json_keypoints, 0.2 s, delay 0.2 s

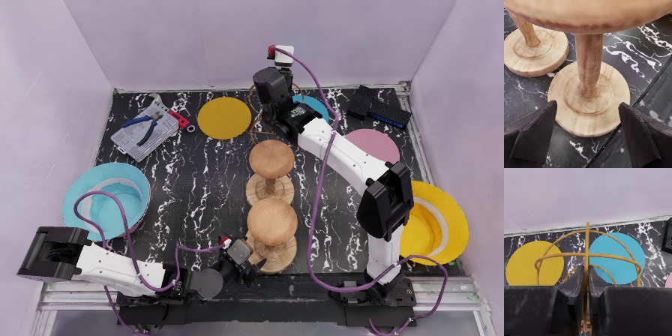R 490 -38 293, 96 -9 -26, -10 -99 -1, 4. L 88 29 111, 67 -71 -20, -73 -68 -1, 71. Camera -156 16 958, 50 2 -86, 0 -100 -2
{"right": {"points": [375.2, -26.9, 324.3, 491.6, -26.0, 293.0, 489.2, -50.0, 292.6]}, "left": {"points": [7.7, 114.6, 135.1, 54.8, -2.0, 110.0, 121.1, 59.7, 111.1]}}

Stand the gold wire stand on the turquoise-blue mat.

{"right": {"points": [428.5, -76.6, 321.2, 544.4, -69.1, 289.5, 544.0, -89.1, 289.5]}, "left": {"points": [7.5, 114.5, 135.0, 55.0, -2.0, 110.0, 120.9, 59.6, 111.1]}}
